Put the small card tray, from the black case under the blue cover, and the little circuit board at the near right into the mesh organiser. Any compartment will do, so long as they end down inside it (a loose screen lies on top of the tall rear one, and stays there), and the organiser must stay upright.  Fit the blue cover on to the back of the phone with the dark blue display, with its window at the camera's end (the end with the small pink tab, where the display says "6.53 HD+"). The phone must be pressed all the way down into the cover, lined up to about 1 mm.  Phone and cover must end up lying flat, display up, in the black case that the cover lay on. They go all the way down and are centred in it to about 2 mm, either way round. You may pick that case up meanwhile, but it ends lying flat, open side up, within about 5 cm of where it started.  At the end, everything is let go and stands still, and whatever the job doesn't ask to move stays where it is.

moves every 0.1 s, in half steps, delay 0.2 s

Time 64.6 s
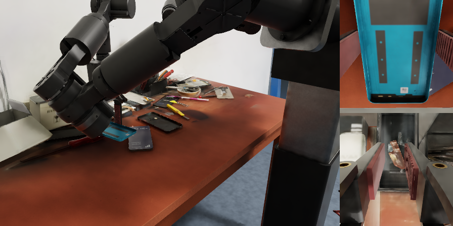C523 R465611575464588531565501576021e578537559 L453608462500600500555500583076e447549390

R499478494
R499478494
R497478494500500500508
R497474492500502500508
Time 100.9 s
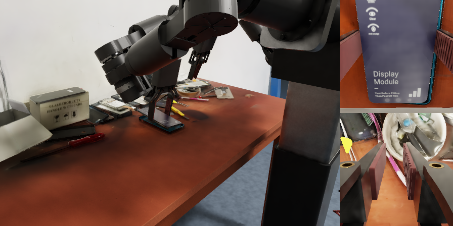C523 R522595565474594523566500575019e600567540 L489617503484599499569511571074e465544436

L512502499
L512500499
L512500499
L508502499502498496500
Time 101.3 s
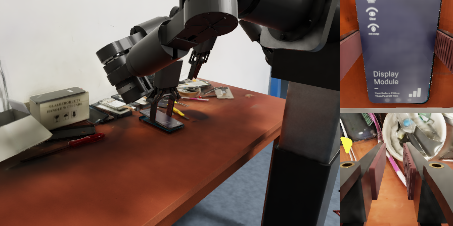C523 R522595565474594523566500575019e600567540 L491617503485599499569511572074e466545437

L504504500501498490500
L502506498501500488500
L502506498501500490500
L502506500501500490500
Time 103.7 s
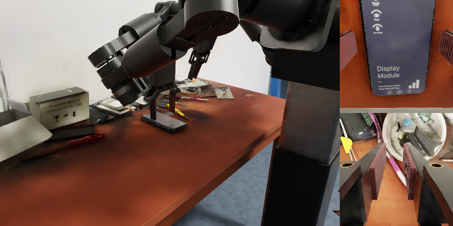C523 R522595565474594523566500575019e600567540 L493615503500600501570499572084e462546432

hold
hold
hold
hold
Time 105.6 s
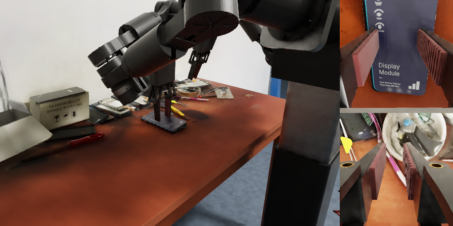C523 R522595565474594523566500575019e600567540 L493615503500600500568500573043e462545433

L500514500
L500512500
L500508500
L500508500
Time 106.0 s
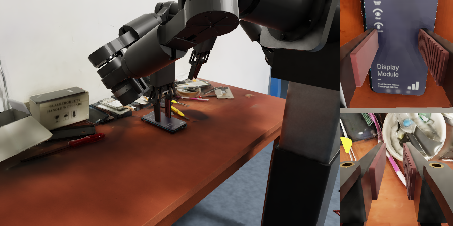C523 R522595565474594523566500575019e600567540 L493616503500600500568500573044e462546432

L502508500
L502508498
L500508498
L500506500
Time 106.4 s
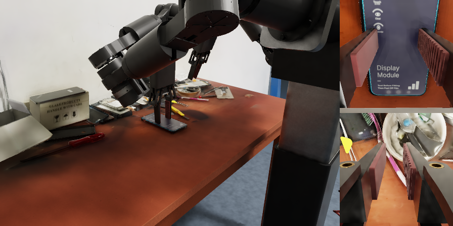C523 R522595565474594523566500575019e600567540 L493617503500600500568500574044e462546432

hold
L500494500
L500486500
L500478500500502500540
L500472500500502500540
L502470500500500500530
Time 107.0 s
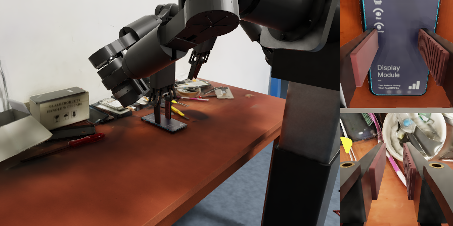C523 R522595565474594523566500575019e600567540 L493617503500600500568500573050e462546432

L502482500500500500511
L500496502
hold
hold
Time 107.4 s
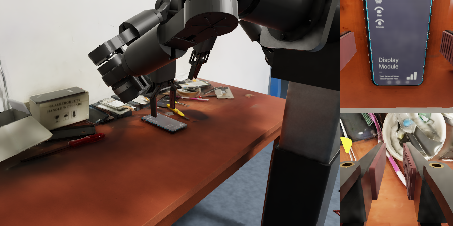C523 R522595565474594523566500575019e600567540 L494612503500600500569500573085e462544433

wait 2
L499492488e495502492
L494476454500500498500e485510473
L484458417498500496500e473516448
L474446394e468518433
L463442389502500502500e467518429
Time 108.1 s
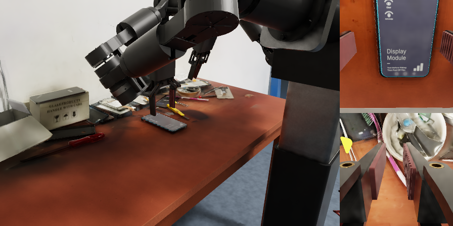C523 R522595565474594523566500575019e600567540 L493608497501600500569499572085e460545430

L463450403e474514434
L472470434500500504500e482508458
L487490473e494502482
L495498494
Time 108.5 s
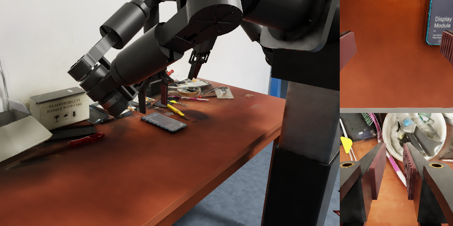C523 R522595565474594523566500575019e600567540 L486598476500600500569500573085e454549418

hold
hold
hold
hold
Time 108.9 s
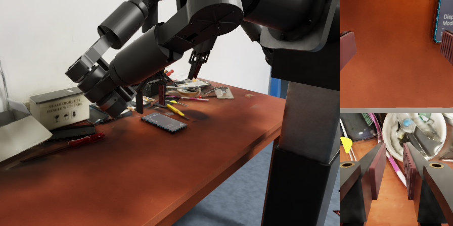C523 R522595565474594523566500575019e600567540 L485597474499600500569500573085e453549416

hold
hold
hold
hold
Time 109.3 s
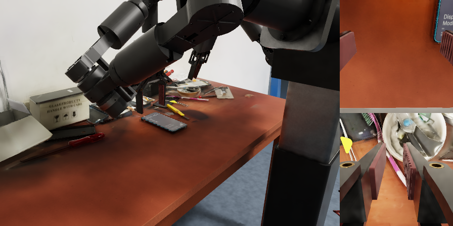C523 R522595565474594523566500575019e600567540 L485597474499600500569500573085e453549416

hold
hold
hold
hold
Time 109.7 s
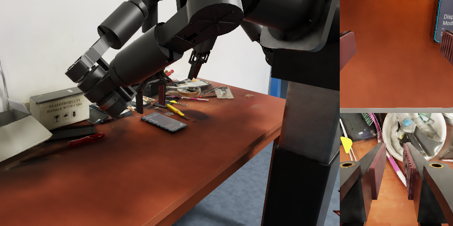C523 R522595565474594523566500575019e600567540 L485597474499600500569500573085e453549416

hold
hold
hold
hold
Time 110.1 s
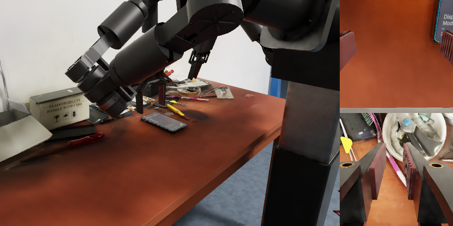C523 R522595565474594523566500575019e600567540 L485597474499600500569500573085e453549416

done
